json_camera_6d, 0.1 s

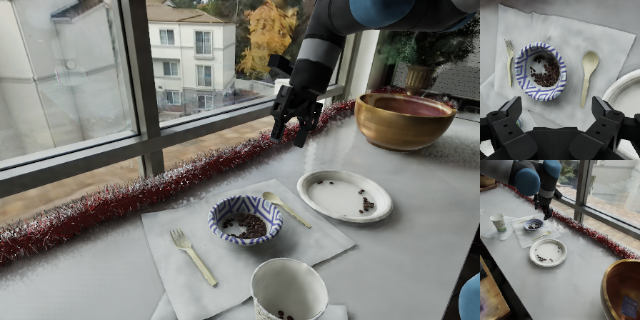R 98 -38 557, -30 94 17, 65 7 76, 85. Camera 393, 3 -89 -46
{"arm": {"position": [0.098, -0.038, 0.557], "rotation": [-0.700, -0.343, 0.626, 0.646, 0.069, 0.760], "gripper": 0.085}}

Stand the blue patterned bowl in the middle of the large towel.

{"arm": {"position": [0.098, -0.040, 0.558], "rotation": [-0.698, -0.347, 0.626, 0.648, 0.064, 0.759], "gripper": 0.085}}
